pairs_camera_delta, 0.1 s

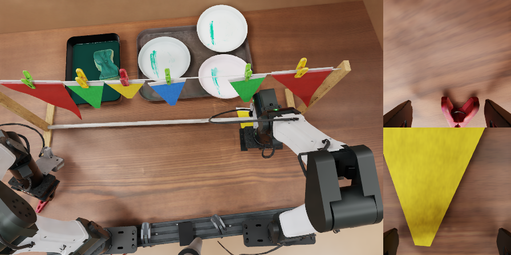R 207 51 866, 0 27 96, 100 -5 1, 76. L -450 198 809, -14 62 77, 94 33 -10, 59. Camera 853, 0 -32 -95

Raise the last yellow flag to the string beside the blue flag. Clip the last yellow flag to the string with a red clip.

R: position x=-2 y=-1 z=+6 rotation rx=+0.2 ry=-0.7 rz=-0.6 grip=+1 | L: position x=+7 y=+10 z=+4 rotation rx=-1.5 ry=+0.2 rz=-0.1 grip=+1
